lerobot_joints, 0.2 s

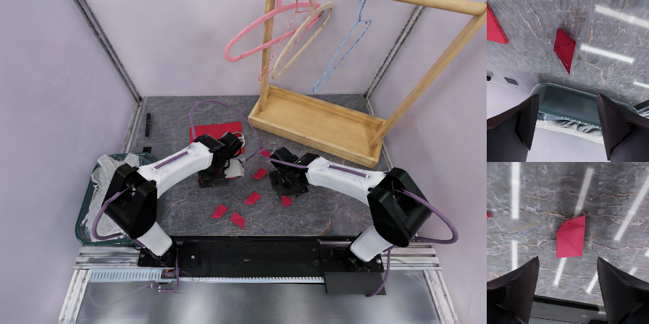R joints 42 96 58 -41 7 26, 221 -107 47, 23 6 -97, 28 -96 0, 64. L joints -36 96 69 -61 -19 43, 268 208 109, 21 24 -95, -96 -16 -25, 63. Camera -99 27 857, 49 4 -87, 3 -100 -3
{"right_j1.pos": 41.7, "right_j2.pos": 95.9, "right_j3.pos": 58.3, "right_j4.pos": -40.7, "right_j5.pos": 7.0, "right_j6.pos": 25.8, "right_grip.pos": 75, "left_j1.pos": -35.8, "left_j2.pos": 95.6, "left_j3.pos": 68.6, "left_j4.pos": -61.0, "left_j5.pos": -18.8, "left_j6.pos": 43.5, "left_grip.pos": 75}

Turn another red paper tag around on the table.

{"right_j1.pos": 41.9, "right_j2.pos": 96.1, "right_j3.pos": 58.5, "right_j4.pos": -40.1, "right_j5.pos": 7.2, "right_j6.pos": 26.2, "right_grip.pos": 76, "left_j1.pos": -35.7, "left_j2.pos": 95.6, "left_j3.pos": 68.6, "left_j4.pos": -61.0, "left_j5.pos": -18.8, "left_j6.pos": 43.5, "left_grip.pos": 76}
